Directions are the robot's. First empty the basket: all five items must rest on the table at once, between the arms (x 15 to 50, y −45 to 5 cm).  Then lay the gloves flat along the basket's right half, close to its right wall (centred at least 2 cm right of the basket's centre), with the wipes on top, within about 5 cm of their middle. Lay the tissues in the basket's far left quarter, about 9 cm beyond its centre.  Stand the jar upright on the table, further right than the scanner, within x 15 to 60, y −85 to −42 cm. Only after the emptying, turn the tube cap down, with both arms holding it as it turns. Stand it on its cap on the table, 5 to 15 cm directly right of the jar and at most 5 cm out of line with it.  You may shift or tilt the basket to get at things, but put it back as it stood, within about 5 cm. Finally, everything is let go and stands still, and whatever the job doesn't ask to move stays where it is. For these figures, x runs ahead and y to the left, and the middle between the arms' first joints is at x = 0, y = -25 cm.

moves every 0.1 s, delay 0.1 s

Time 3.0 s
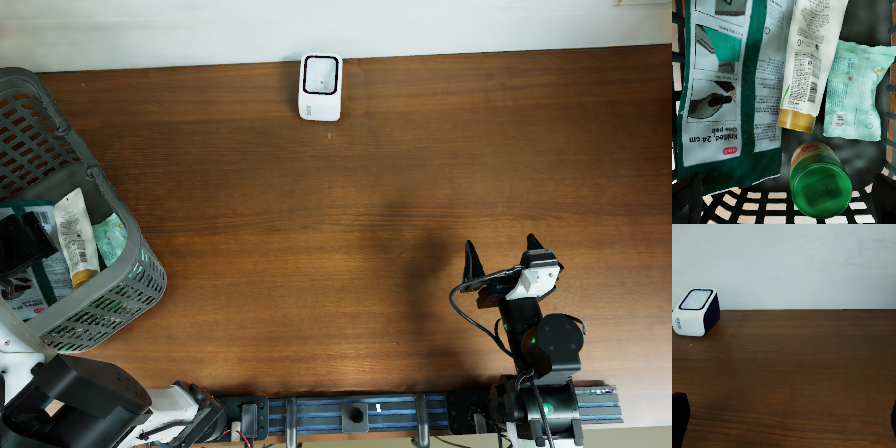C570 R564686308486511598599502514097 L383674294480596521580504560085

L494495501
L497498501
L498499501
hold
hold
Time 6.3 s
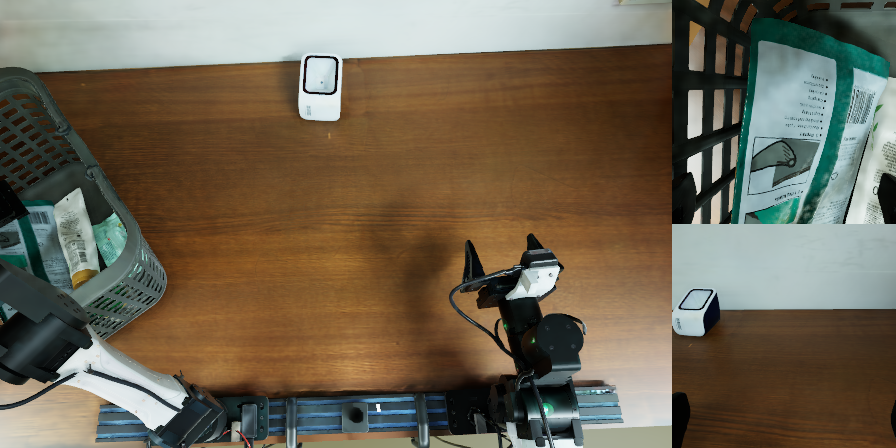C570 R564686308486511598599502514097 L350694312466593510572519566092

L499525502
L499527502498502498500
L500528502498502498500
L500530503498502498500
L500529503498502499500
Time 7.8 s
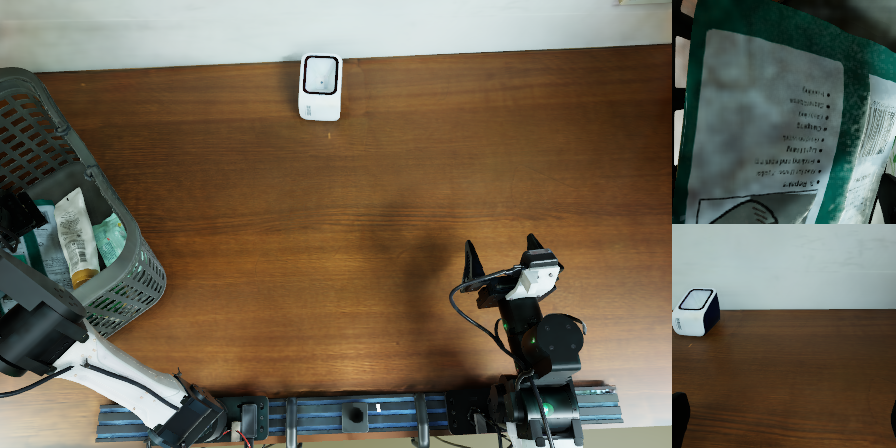C570 R564686308486511598599502514097 L350708314466594510573519566092

L501502499
hold
hold
hold
hold
L505501503502502497500
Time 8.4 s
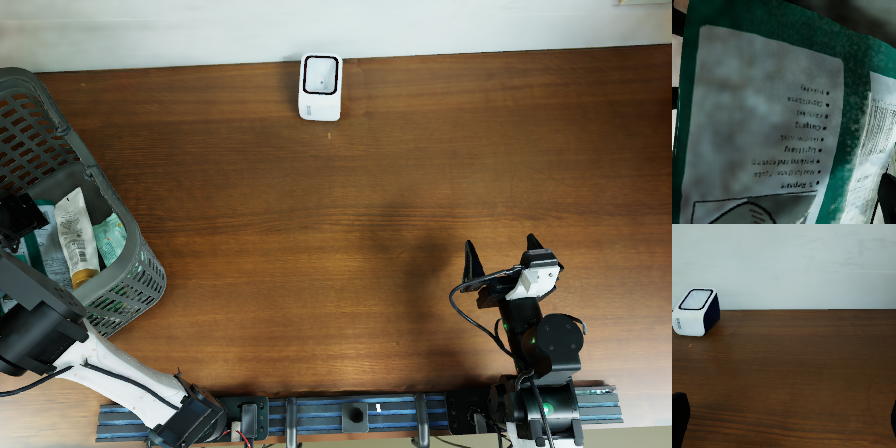C570 R564686308486511598599502514097 L350709314467594510573520565092

L509503507503504495500
L516501510505508491500
L521499513508511488500
L525495515511513484500
L526490517514515482500
L525485519516516482500
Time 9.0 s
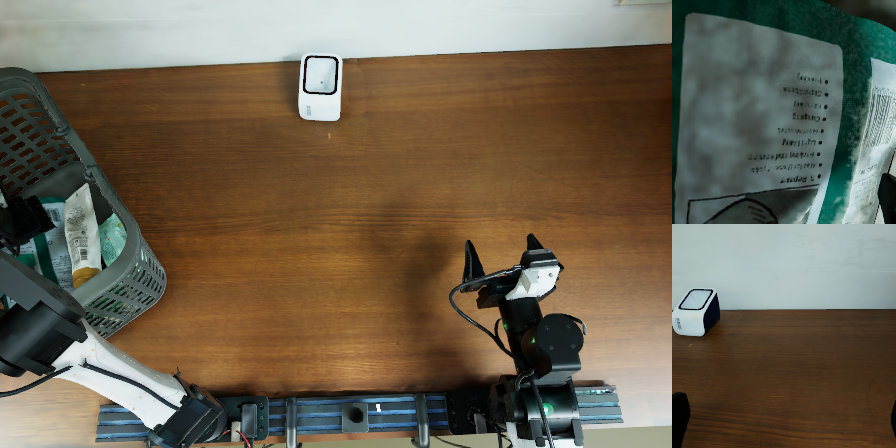C570 R564686308486511598599502514097 L357711314482597515582507557092

L522479522518517483500
L521474524519517484500
L520473524519517484500
L517474524518514487500
L513475523517512490500
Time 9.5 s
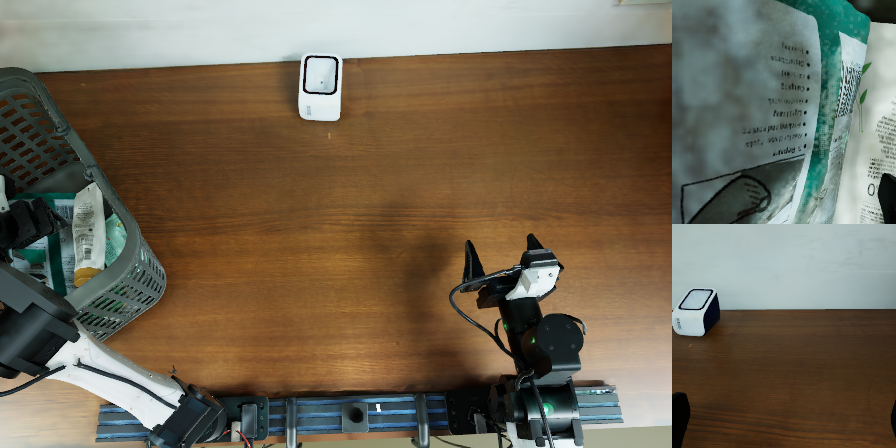C570 R564686308486511598599502514097 L364709316508596527589481542092

L509476522514508493500
L505476522512506496500
L502476520510503498465
L500476519508502499465
L501478516508502500471
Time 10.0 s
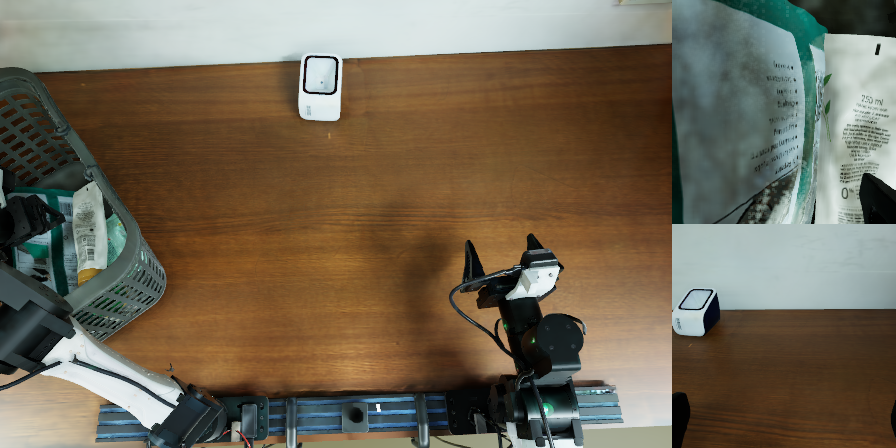C570 R564686308486511598599502514097 L365707319515593533589473536058

L501481515507501500486
L502482513507501500493
L502482513507501500500
L502482513507501500500
L502482513507501500500
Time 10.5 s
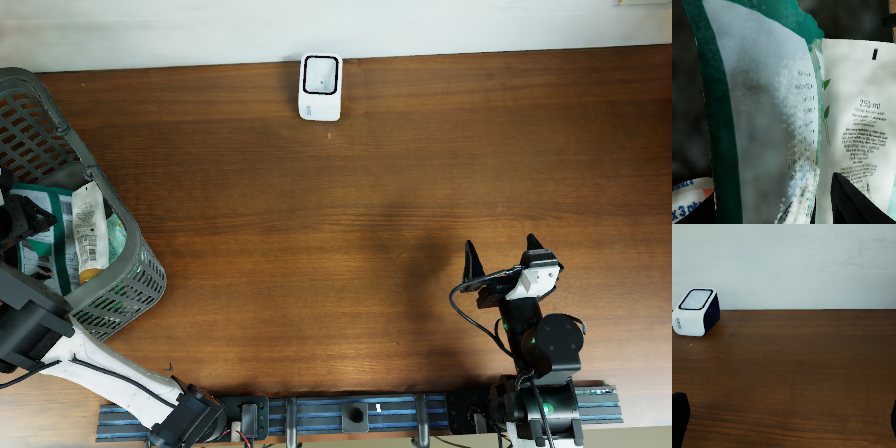C570 R564686308486511598599502514097 L366706319516593533589472535044

L501481511506501500500
L501483507504501500500
L501486505502500500481
L501489503501500500481
L501493502501500501466
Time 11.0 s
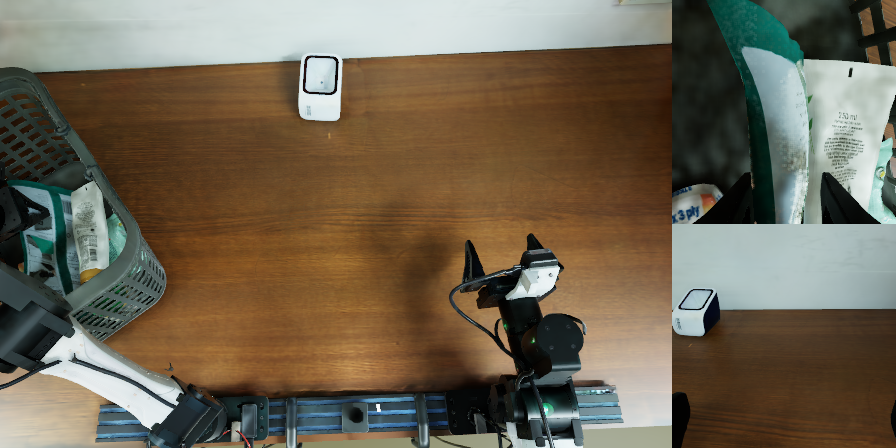C570 R564686308486511598599502514097 L365701321516591537589470534025

L501496502501500500474
L502497501500500500488
L500497501500500501489
L500497501500500501489
L500498500
L500498500
L500498500
L500498500
L500498500
L500498500
L500498500
L500498500
hold
hold
L500498500
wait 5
